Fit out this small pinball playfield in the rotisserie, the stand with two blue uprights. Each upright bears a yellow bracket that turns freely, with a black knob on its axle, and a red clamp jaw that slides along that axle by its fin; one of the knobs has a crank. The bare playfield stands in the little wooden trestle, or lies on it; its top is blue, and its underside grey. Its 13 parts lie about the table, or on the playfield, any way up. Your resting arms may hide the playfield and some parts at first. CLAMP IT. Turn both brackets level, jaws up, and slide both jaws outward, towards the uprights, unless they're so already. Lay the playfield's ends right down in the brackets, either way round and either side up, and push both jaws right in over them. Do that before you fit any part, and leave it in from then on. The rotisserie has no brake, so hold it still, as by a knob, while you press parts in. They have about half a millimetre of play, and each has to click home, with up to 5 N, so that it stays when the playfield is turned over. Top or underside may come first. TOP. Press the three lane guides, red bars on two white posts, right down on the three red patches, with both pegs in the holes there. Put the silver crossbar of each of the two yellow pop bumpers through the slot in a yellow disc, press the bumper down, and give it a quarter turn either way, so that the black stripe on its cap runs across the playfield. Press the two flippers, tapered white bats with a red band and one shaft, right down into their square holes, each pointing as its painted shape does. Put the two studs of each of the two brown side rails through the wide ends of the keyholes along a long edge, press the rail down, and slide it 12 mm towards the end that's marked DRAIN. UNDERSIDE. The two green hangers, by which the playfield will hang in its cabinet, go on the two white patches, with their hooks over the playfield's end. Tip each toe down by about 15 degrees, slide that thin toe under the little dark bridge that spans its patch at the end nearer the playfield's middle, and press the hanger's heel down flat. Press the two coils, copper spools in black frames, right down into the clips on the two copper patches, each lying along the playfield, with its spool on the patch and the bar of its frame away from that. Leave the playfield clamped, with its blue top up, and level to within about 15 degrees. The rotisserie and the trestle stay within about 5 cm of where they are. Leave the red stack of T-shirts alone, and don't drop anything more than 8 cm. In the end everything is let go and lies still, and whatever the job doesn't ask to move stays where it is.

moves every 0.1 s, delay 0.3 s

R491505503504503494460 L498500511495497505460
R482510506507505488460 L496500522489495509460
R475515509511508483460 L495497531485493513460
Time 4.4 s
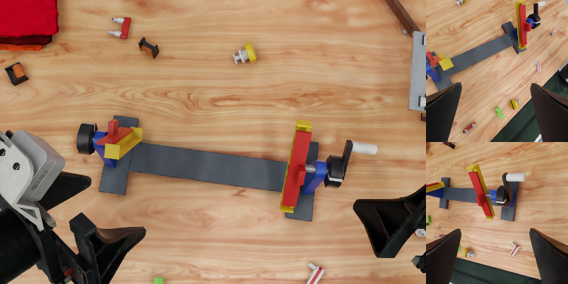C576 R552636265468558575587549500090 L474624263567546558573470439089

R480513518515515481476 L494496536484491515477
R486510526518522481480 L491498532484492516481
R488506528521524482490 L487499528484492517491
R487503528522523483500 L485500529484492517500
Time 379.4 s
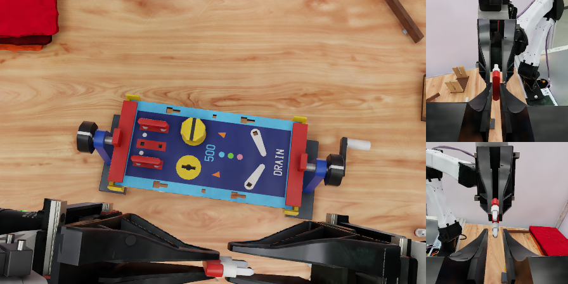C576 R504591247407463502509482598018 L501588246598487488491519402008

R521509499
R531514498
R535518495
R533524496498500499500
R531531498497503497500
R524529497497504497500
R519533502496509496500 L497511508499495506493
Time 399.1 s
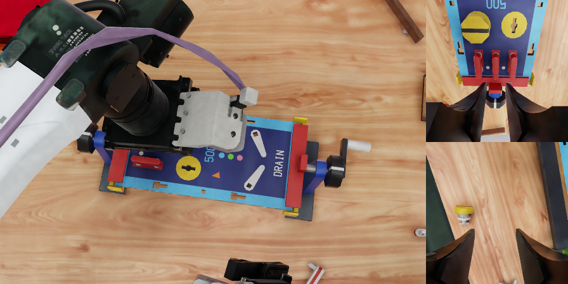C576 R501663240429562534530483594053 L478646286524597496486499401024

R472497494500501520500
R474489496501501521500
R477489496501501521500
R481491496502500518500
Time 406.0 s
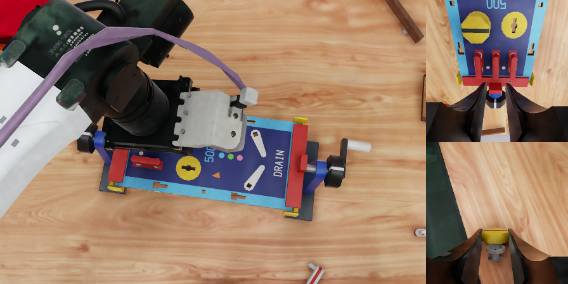C576 R491683232416545531533498594032 L479646286526597496487499401039

R497462506 L501481486487488488500
R500470514506504497490 L501483483486489489500
R504476521510506495490 L502482482486489489500
R504474526512508496490 L503480483487490488500
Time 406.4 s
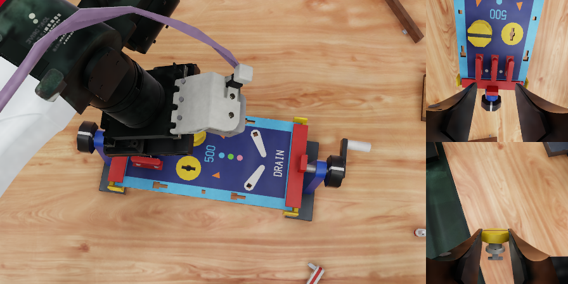C576 R490668233414539532534498594032 L481641285538592492497492400049

R501461533515509501490 L502477484487488487500
R499454536517509503490 L502475484487488486500
R499457534516509503490 L502474484488489486500
R499455535517509504490 L503471483489489485500
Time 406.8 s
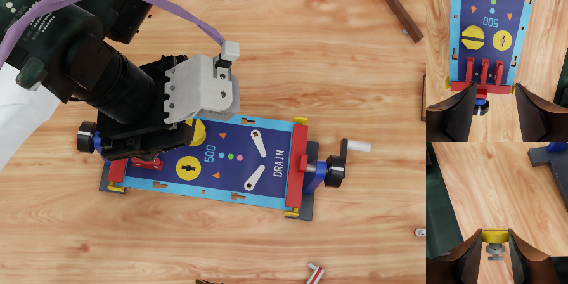C576 R491663239417538541539487591032 L482639283547587486505482402049

R499453535517509504490 L503470482488488485500
R499453534517509505490 L503472482489489486500
R497446535518509507490 L503474482488489486500
R496442535519509508490 L503476482487489486500
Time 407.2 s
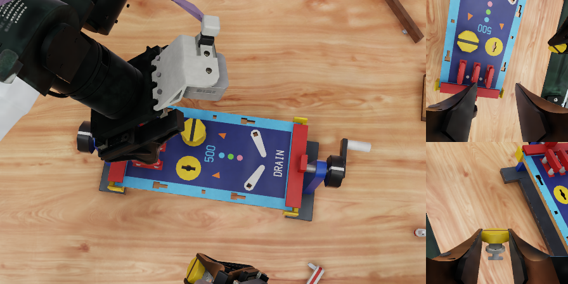C576 R492656248421531552546474585032 L483633281558580485513473404049

R496443534518508508490 L504479484487490486500
R497441535519509509490 L505478486487489485500
R497444533518508508490 L505477487488489485500
R497448531518508507490 L505477488489489485500
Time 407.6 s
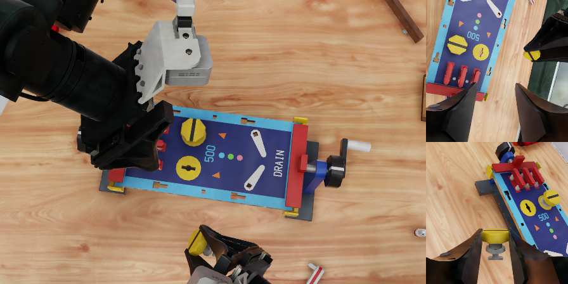C576 R492647256424522561552464578032 L484629278566574484518464408049

R497457523514506507490 L504480490492492488500
R497460520512505507490 L504482492493493489500
R497462518511504506490 L503484493494495490500
R497462518510504506490 L502487493494495491500
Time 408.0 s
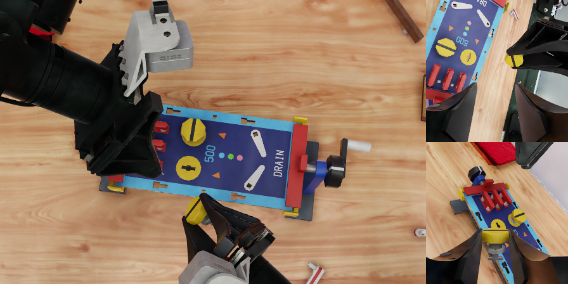C576 R492638265428509569559455567032 L485624276575565485523454415049

R497464516509504506490 L501487493495495491500
R497467514508503506490 L501487493496496492500
R497470512507503506490 L501487494497496492500
R497471512507502506490 L501488495497497492500
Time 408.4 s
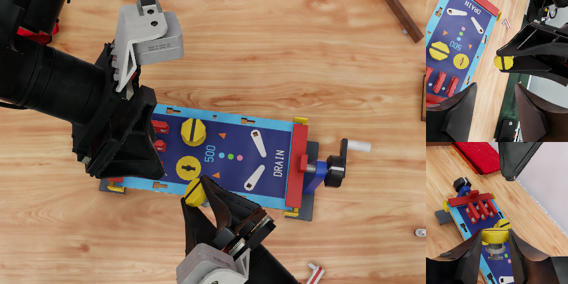C576 R492633269430503572562451562032 L486622275578561486525449418049

R497471511506502506490 L501490495496497493500
R497471511506502506490 L500490495496497493500
R496473509505502505490 L500491495497498494500
R495476507505501505490 L499492495498498495500
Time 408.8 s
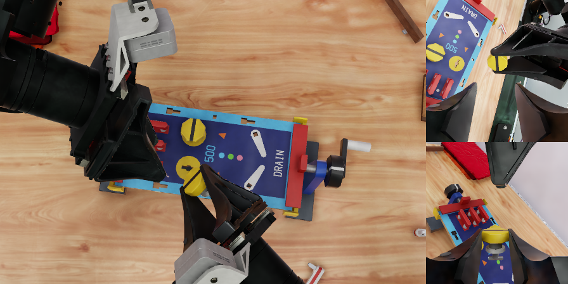C576 R493630271432499573564449558032 L486620274581558487526446420049

R496479505504501505490 L499492496499499495500
R497480504503500505490 L499493496499499495500
R497481504502500505490 L499493496499500496500
R497482504502500504490 L499494496499500496500
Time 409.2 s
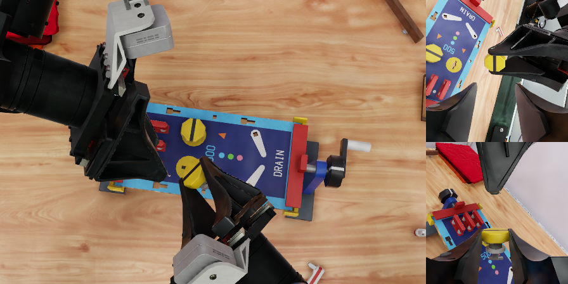C576 R492629272433497574564449557032 L487620274582556488526445421049

R497483503502500504490 L500495497
R498488501501500503490 L500497498
R499495500
hold
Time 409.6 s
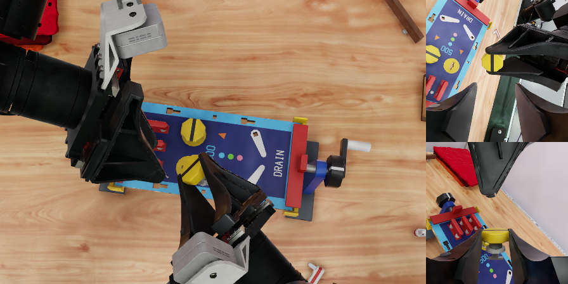C576 R492625273433494574566450555032 L486618273584553487524443421049

L500502501
L500502501
L500502501
L500502501
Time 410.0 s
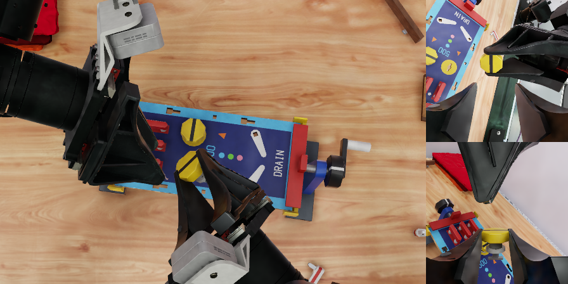C576 R492624273434493574567450555032 L487618273584552487524443421049

L500502501
L500502501
L500502501
hold
L506507502
L511511503499501499500
L511512503
L513511503
L515509501
L514507500
L513507500
L511506501
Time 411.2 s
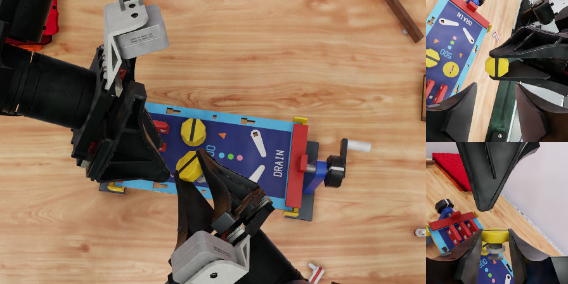C576 R492624273434493574567450555032 L489621274585552487523442422049

L511507500
L511507500
L512507499
L511507500
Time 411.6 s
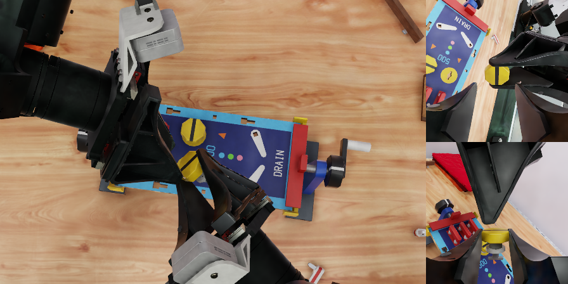C576 R492624273434493574567450555032 L491622274585551487523442422049

L509506500
L506504501
L504503502
L502502502
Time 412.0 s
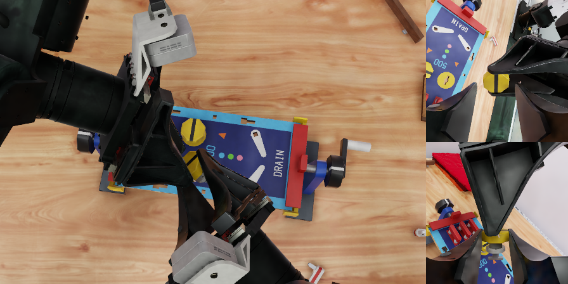C576 R492624273434493574567450555032 L494623273585550485522441423049

L502503501
L501503501
L501502501
hold
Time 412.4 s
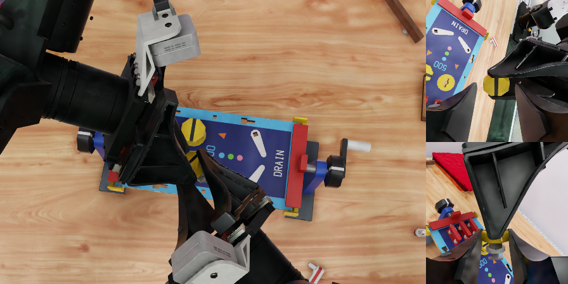C576 R492624273434493574567450555032 L495624274585550486522441422049

hold
hold
hold
hold
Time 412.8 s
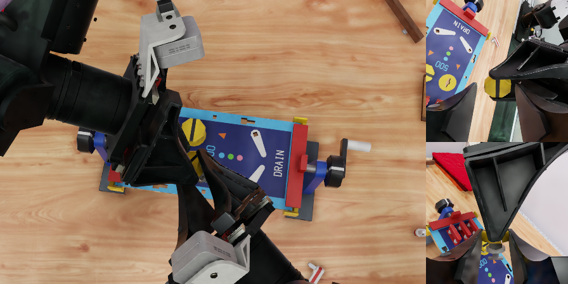C576 R492624273434493574567450555032 L495624274585552487523442422049

L500500499500501500460
L500500499500501500460
L500500499500501500462
L499500501500500500469
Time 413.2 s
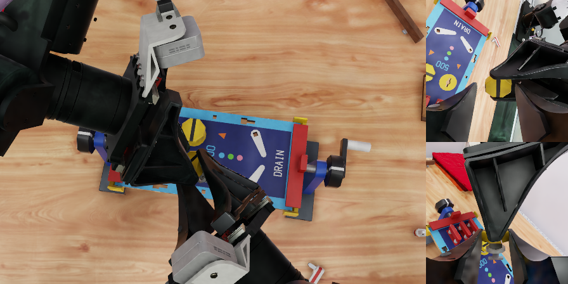C576 R492624273434493574567450555032 L495624274585552487523442422039

L499500501501500500469
L499500501500500500469
hold
hold
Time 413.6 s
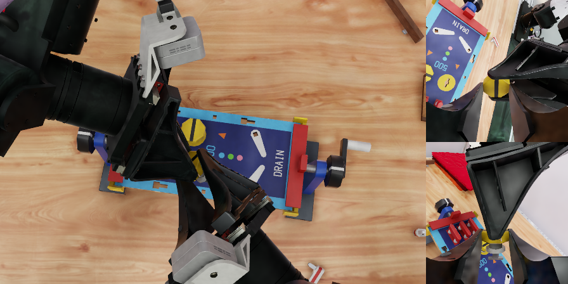C576 R492624273434493574567450555032 L495624273585551486523442422032

hold
hold
R500500500501500500514
R500500500501499500514
R500500500501500500514
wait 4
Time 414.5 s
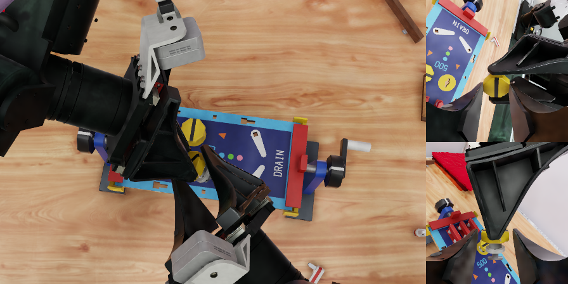C576 R492624273434493574567450555045 L495624273585551486522442422032

R507503491
R515505482
R523507472
R529510466
